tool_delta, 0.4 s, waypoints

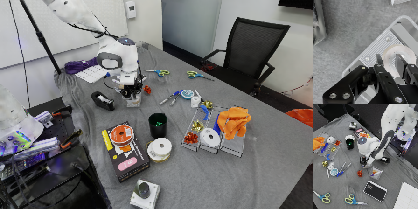R -172 577 706, -10 99 10, 74 0 68, 27. Camera 617, -3 67 74, 100 5 0

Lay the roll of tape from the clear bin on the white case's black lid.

R494504510500499500499
